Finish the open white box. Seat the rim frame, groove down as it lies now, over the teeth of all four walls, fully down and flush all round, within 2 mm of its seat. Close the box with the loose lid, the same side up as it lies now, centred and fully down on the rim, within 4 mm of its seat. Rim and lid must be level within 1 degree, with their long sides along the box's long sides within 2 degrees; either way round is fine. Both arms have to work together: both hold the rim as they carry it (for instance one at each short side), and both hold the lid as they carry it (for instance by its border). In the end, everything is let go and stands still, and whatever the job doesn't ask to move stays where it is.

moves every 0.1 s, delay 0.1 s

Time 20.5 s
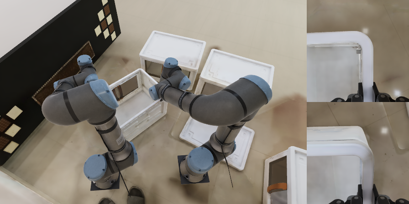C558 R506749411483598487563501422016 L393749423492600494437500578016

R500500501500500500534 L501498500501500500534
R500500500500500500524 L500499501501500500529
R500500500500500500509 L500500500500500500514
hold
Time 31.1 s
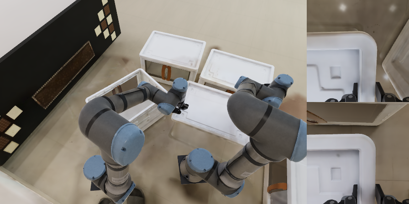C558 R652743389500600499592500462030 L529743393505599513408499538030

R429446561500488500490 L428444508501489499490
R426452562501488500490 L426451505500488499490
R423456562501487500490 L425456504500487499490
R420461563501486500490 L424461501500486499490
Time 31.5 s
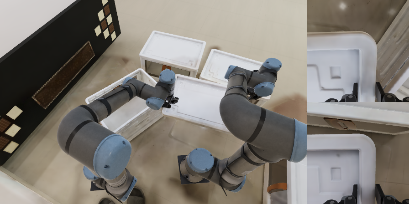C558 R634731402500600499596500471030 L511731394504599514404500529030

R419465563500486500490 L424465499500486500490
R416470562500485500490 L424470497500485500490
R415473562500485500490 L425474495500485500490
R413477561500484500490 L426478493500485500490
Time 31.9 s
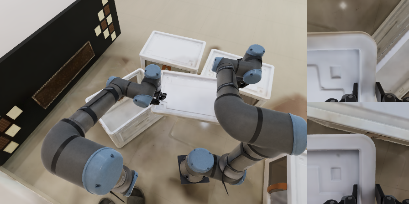C558 R614723416500600499599500483030 L493723394502599514401500517030

R412480561501484500490 L427482491501484500490
R411485560500484500490 L429486489501484500490
R410489560500483500490 L430489488501483500490
R408492558500483500490 L433492486500483500490
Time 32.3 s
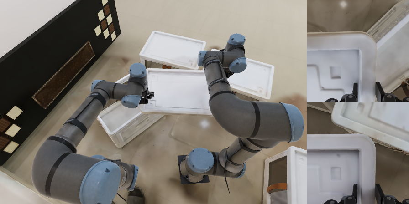C558 R592718430500600500600500497030 L476718391500599515400500503030

R407495557500483500490 L434495485500483500490
R406498556500482500490 L437498483500482499490
R405501555500482500490 L439501482500482499490
R405504553500482500490 L442504480500482499490
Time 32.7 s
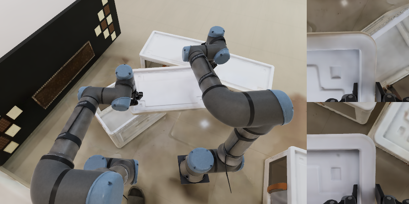C558 R570717443500600500599500512030 L460717387498599515401500488030

R404507552500481500490 L444506479500481500490
R403510549500481500490 L447510477501481500490
R403513548501481500490 L450512476501481500490
R402516545501480500490 L453516475501480500490
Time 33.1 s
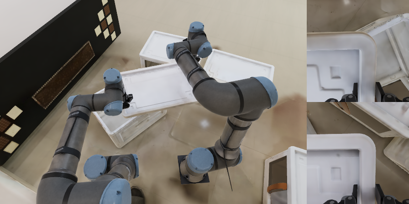C558 R546719454500600499596500527030 L447719381496599514404500473030

R401519543501480500490 L456518474500480500490
R401522540500480500490 L459522473500480500490
R401525538500479500490 L462525472500480500490
R403528534500480500490 L467528471500480500490
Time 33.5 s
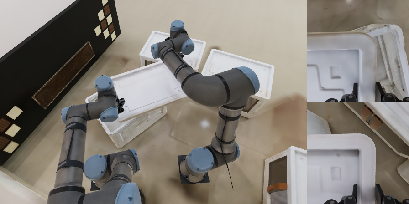C558 R522723463500600500590500543030 L436724374494599513410500457030

R405530530500480501490 L471530471500480500490
R416529525500482501490 L477529473501482500490
R426528520500484501490 L482527476501484500490
R443522515500488500490 L487522481501487500490
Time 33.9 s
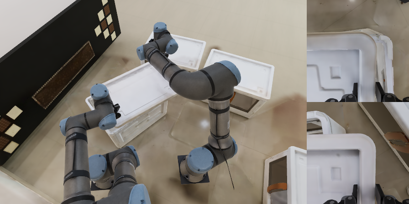C558 R500730468500600499582500557030 L430731367491599512418500443030

R458518511501491500490 L491517486501491500490
R473512507501494500490 L494511491500494500490
R484507505501496500490 L497506495500497500490
R491504504 L498503498
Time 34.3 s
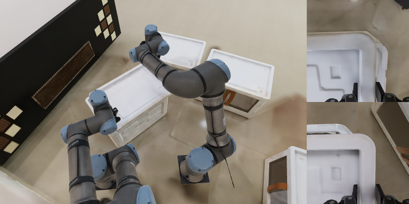C558 R491734470500600500578500562030 L428735364491599511422500437030

R496502503
R498502502
R499501502
R499501502
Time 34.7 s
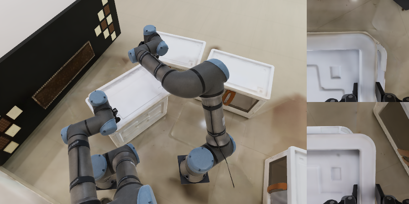C558 R490734470500600500577500563030 L428735364491599511422500437030

R500501502
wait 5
R497500500 L497501499
R493501499 L493502499
R483506498 L482507498
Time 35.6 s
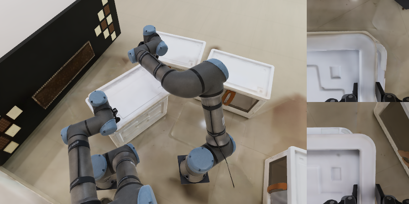C558 R489735470500600500577500564030 L427735364490599512422500437030

R474510498 L473512498
R472515497 L471517498
R473519498499501499490 L472520498
R481518498 L480519498
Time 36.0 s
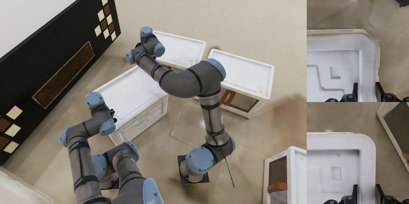C558 R483737470500600500577500564030 L421738363490599512422500437030

R487516498 L486517499
R493511499 L492513499
R497507499 L496508500
R499504499 L498505500
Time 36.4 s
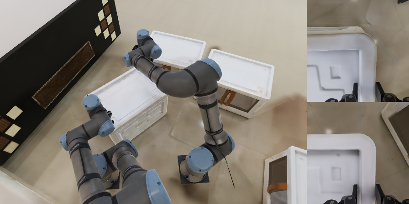C558 R480741469501600500577500563030 L418742363490599512422500437030

R500502499 L500503499
hold
hold
hold
